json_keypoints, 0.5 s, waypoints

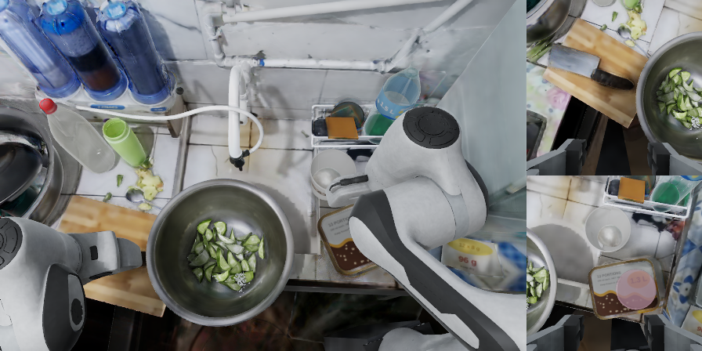R 326 -267 296, 1 -1 -100, -12 -99 1, 49. L 347 276 287, 2 -2 -100, -5 -100 1, 49. Camera 156 14 1009, 36 -12 -93, -31 -95 0
{"right": {"points": [325.1, -265.5, 415.6, 330.5, -232.9, 295.2, 322.0, -301.3, 296.1]}, "left": {"points": [344.2, 278.3, 406.8, 345.4, 242.0, 287.3, 348.7, 310.9, 286.4]}}

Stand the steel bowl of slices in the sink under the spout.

{"right": {"points": [282.7, -104.9, 303.5, 297.3, -82.8, 181.3, 258.8, -141.3, 186.3]}, "left": {"points": [398.3, 209.0, 280.3, 399.4, 172.0, 160.9, 419.8, 239.1, 160.9]}}
